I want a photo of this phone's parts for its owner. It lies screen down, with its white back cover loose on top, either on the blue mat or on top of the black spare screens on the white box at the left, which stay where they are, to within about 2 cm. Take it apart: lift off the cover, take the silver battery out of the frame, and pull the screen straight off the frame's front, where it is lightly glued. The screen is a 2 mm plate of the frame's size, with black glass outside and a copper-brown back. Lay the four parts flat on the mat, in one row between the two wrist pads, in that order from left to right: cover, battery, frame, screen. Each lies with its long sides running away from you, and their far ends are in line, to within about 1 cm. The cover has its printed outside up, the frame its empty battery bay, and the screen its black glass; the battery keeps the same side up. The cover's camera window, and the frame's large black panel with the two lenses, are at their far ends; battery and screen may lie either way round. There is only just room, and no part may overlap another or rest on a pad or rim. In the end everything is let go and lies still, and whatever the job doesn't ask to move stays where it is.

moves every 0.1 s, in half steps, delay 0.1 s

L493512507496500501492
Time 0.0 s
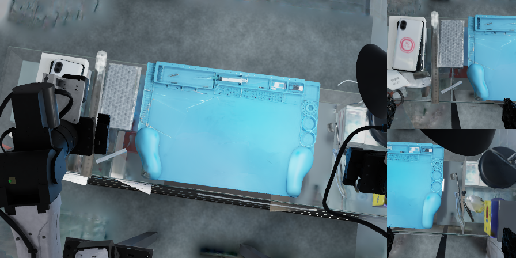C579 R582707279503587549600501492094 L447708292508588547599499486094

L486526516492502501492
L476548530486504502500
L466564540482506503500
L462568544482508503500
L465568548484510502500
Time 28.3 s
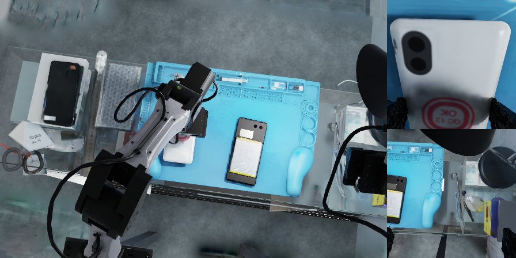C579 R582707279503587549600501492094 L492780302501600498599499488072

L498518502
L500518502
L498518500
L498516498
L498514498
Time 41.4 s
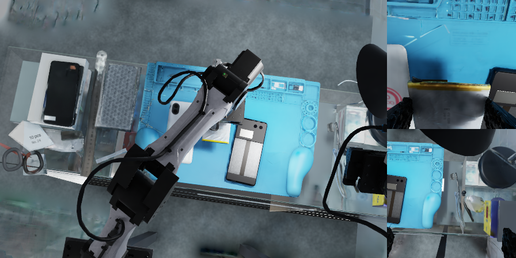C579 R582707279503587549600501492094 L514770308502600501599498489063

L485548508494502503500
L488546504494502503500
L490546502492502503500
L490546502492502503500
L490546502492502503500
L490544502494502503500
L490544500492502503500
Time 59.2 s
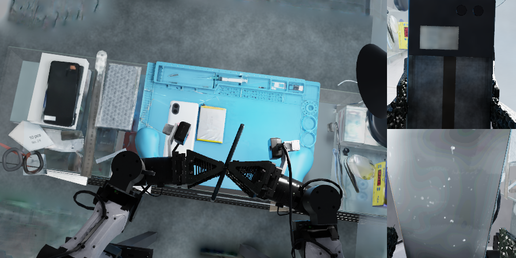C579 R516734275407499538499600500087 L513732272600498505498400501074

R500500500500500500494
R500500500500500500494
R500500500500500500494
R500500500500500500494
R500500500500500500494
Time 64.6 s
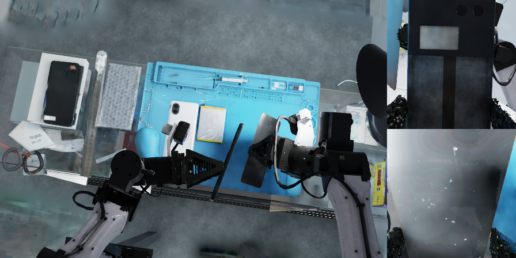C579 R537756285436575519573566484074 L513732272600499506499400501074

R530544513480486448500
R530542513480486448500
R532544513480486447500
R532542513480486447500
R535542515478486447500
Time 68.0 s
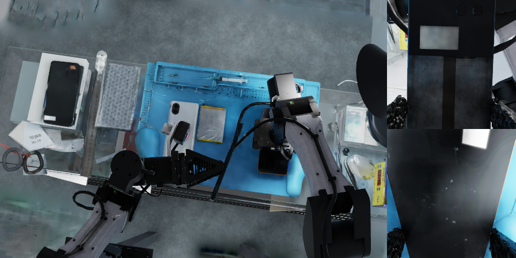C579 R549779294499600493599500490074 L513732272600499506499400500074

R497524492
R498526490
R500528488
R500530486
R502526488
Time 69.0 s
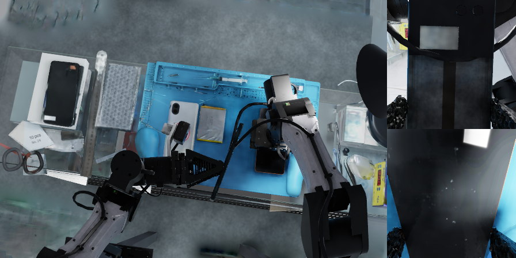C579 R548782294500600493599500490074 L513732272600499506499400500074

R501506494
R500504498
hold
hold
hold
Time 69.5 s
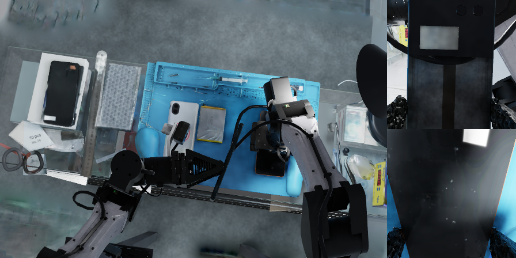C579 R548783293500600493599500490074 L513732272600499506499400500074

hold
R500500498500500500514
R500500498500500500507
hold
hold
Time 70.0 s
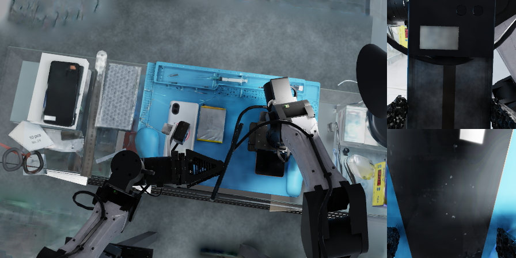C579 R548783293500600492599499490083 L513732272600499506499400500074

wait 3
R500492500
R500488500
R503468495
R509448491
R521424477506500501513 L502504502501500504490
R531402465512500500513 L505508503501498508490
R533402465514498500507 L505510503502498510490
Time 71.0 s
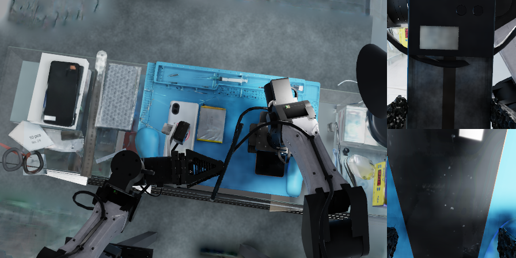C579 R549780291500600493599500490090 L513733272600499506499400501074

R543412453516498498500 L509514509505498517490
R552428443516498498500 L514512514510496523490
R557434435517498495500 L517510516514496526490
R560426440524496496500 L517516516515494530490
R558424444528496496500 L515526516513494534490
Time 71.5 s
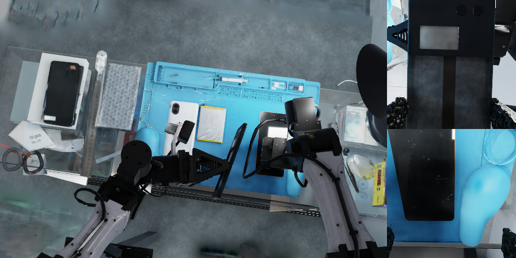C579 R555767282499600505599502488094 L515737273599511507511401500074

R558428442527496494500 L513528518514494536490
R558432440527494494500 L513528518514494538490
R555434439527494494500 L513532520515494542490
R547446448521494495500 L509530517512494539490
R536456458516492496500 L509536521513494543490
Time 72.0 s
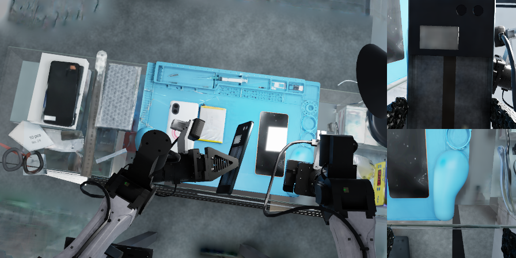C579 R566754272501597524599502487094 L519743276594531511532405493074

R525466466512492496500 L508546523512492549490
R516478473508492497500 L510548527514492552490
R507482481506492499500 L509546529515492554490
R502486490504494499500 L503546530515492556490
R503490491 L501546530515492556490
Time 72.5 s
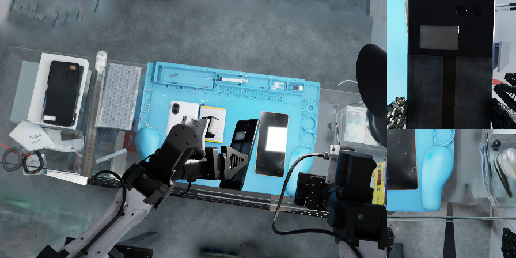C579 R570750267503596529599500488094 L523752279582555517557419489074

R501490494 L499544531515492558490
R501488494 L495540531517490558490
R501490494 L493538531517490558490
R499492496 L490536530517490558490
R498496498 L489534532515490558490
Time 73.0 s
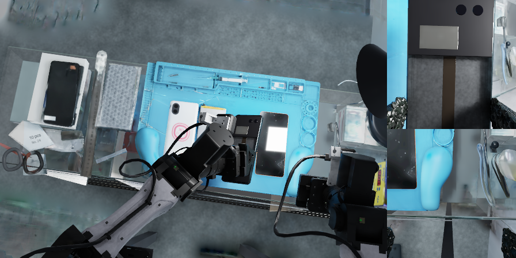C579 R570749267503595530599500490094 L526761283559577525580443485074

L487532530515490560490
L483530531515490560490
L480528529515488560490
L478528526515488560490
L475528524515488558490
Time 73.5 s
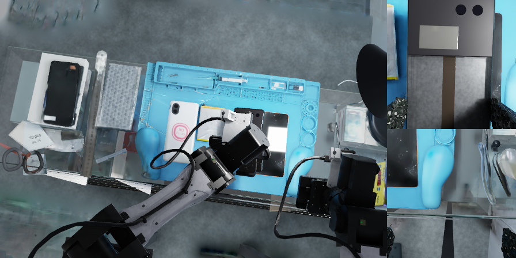C579 R570749266502595530600501490094 L528768288532589534595472484074

L472518516511490545490
L468516513507490533490
L467514509504492526490
L475514510503492520490
L483514507503494518490
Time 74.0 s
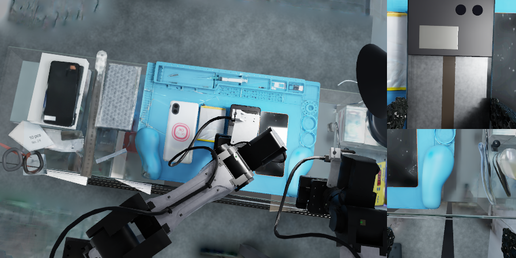C579 R570749266502595530600501490094 L527774291513591539598492485074

L485510506504494516490
L489506506504494512490
L491508505504494510490
L491508505503494508490
L491506505503494508490
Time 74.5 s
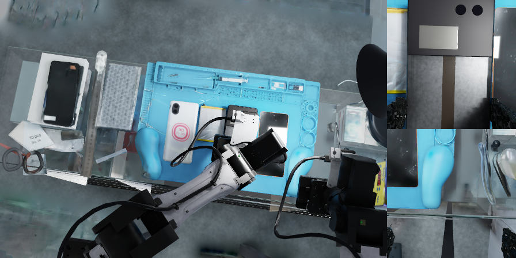C579 R570749266502595530600501490094 L526777291509591539599497485074

L493502505503494508490
L492500503503494506490
L492500503503496506490
L492498503503496506490
L490500504503496506490
L492500503501496506490
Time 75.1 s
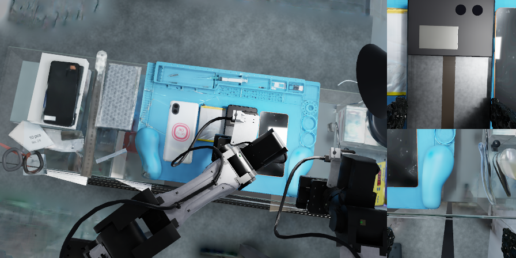C579 R570749266502595530600501490094 L526777291508591540599497485074

L492500501501496506490
L494498499
L496496499
L498496498
hold
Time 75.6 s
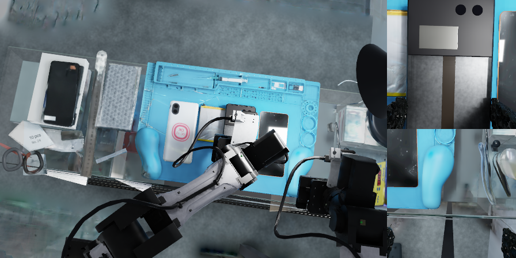C579 R570749266502595530600501490094 L526777292506591542599499487074

hold
hold
hold
hold
hold
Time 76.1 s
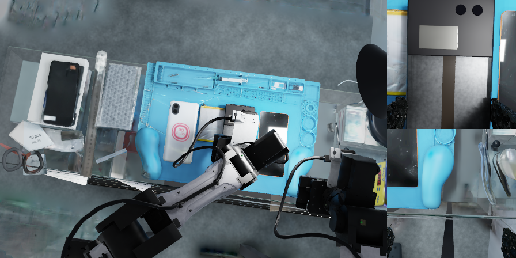C579 R570749266502595530600501490094 L525777292505591541599500487074

L506506499
L512510498
L512516498
L510518498
L508518499
L510518502
L510518502
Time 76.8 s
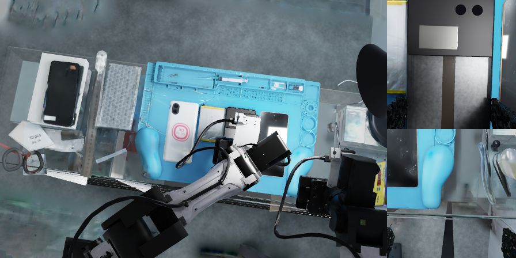C579 R570749266502595530600501490094 L526780290504592540599502487074

L509516505
L507510507
L505508505
L503508504
L503508504
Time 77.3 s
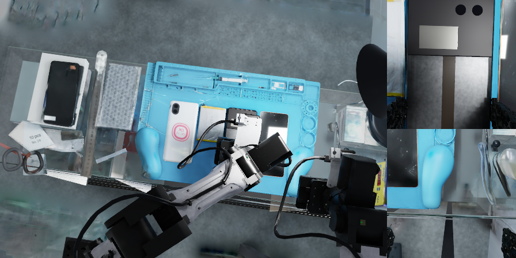C579 R570749266502595530600501490094 L527782290504591540599501487074

L500508502
L500508502
L500508502
L496510499
L493510497
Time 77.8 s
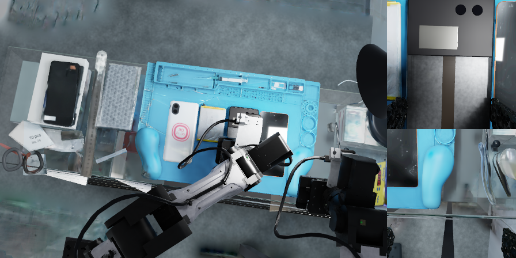C579 R570749266502595530600501490094 L528782291506591541599499487074

L493506497
hold
hold
hold
L500500500500500500514
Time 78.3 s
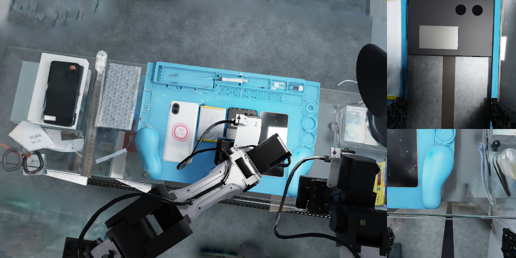C579 R570749266502595530600501490094 L527783291505591541599500487074

L500500500500500500508
hold
hold
hold
hold
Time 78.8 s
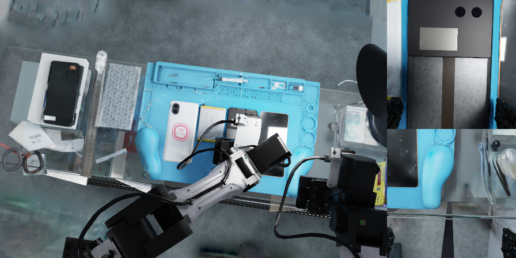C579 R570749266502595530600501490094 L528783291505591541599500487082

hold
L498494498
L498490500
L490470498
L479452497
L457424495498500500512
L436396492498502498512
L410378492495502497507
L395382486490504500500
L387394477484506502500
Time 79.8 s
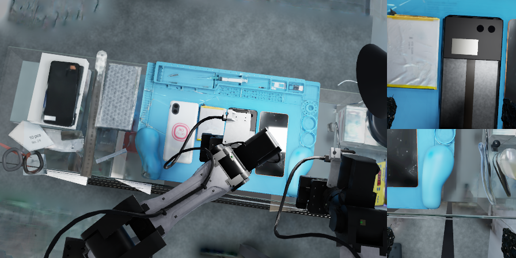C579 R570749266502595530600501490094 L519769292506590543600498490093

L384404469481510505500
L381408462481512505500
L382406460481512505500
L386404459480512503500
L391400460480514503500
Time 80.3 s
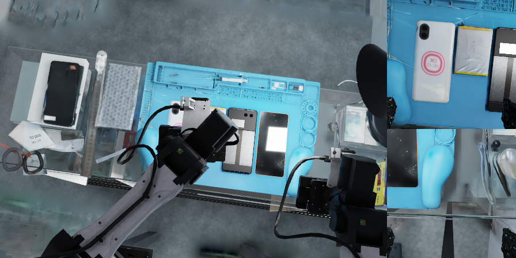C579 R570749266502595530600501490094 L496751291503593537600499493093

L395390464482514499500
L397386461484516499500
L402392458483516497500
L408402454483518497500
L434424454485518496500
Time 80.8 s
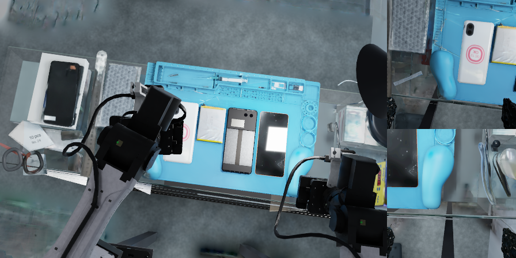C579 R570749266502595530600501490094 L474733291501595531600501495093

L456440454487518496500
L483458458491518495500
L497468466495514493500
L502476473499512492500
L505476477501510492500
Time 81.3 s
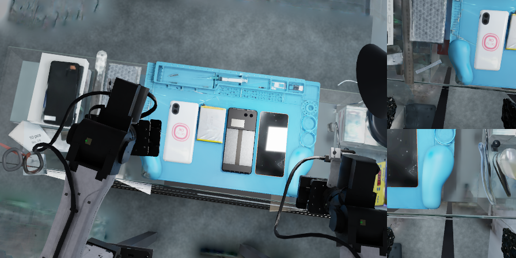C579 R570749266502595530600501490094 L466727288500597524600502491093

L505476481501508492500
L505474481501506492500
L503476483503506491500
L502480490503504493500
L501490492
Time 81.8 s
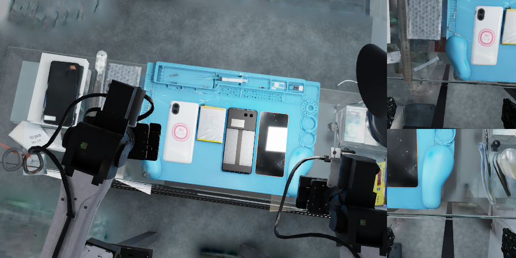C579 R570749266502595530600501490094 L466724286503597524599499488093

hold
L502504502
L501504504
L501504504
L501504504
L501504504
L500504502
L500504502
L500504502
L500504502
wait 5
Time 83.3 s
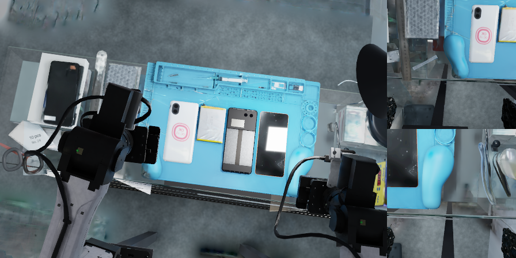C579 R570749266502595530600501490094 L466723285505597524599498487093

hold
hold
hold
hold
hold
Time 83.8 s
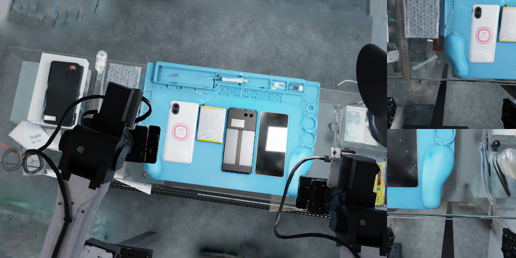C579 R570749266502595530600501490094 L466723285505597524599498487093

done
